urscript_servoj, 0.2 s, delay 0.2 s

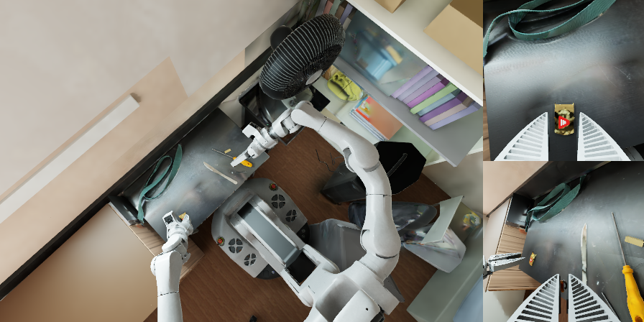R joints 1 -52 -88 -63 119 -67 18, 615 -110 131, 20 76 -62, 20 -65 -73, 10. L joints -31 52 127 -92 -131 50 26, 605 250 62, 33 -9 -94, -25 -97 0, 40. Camera 415 35 1300, 15 -15 -98, -70 -71 0
servoj([0.0220, -0.9082, -1.5426, -1.0943, 2.0831, -1.1756, 0.3055]) # right
rq_move(234) # right
servoj([-0.5474, 0.9049, 2.2248, -1.5986, -2.2899, 0.8674, 0.4570]) # left
rq_move(169) # left

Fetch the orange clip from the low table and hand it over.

servoj([0.0321, -0.8798, -1.5484, -1.0840, 2.1832, -1.1710, 0.2190]) # right
rq_move(241) # right
